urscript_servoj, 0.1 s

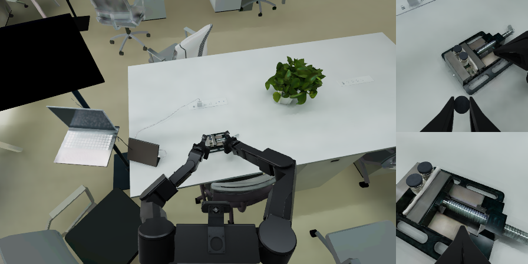R joints -69 23 108 -57 -88 -1 7, 626 -101 39, 62 46 -64, 59 -80 0, 0. L joints 38 -14 -51 87 32 24 -54, 553 25 112, 69 -29 -66, -40 -92 -1, 18. Camera -82 46 1257, 55 1 -84, 0 -100 -1
servoj([-1.2003, 0.4076, 1.8859, -1.0024, -1.5316, -0.0235, 0.1218]) # right
rq_move(255) # right
servoj([0.6621, -0.2481, -0.8849, 1.5142, 0.5554, 0.4255, -0.9431]) # left
rq_move(209) # left

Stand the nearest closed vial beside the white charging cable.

servoj([-1.1751, 0.4072, 1.9057, -1.0052, -1.5323, -0.0264, 0.1421]) # right
servoj([0.5916, -0.3439, -0.8807, 1.6020, 0.6021, 0.3489, -0.9177]) # left
rq_move(228) # left
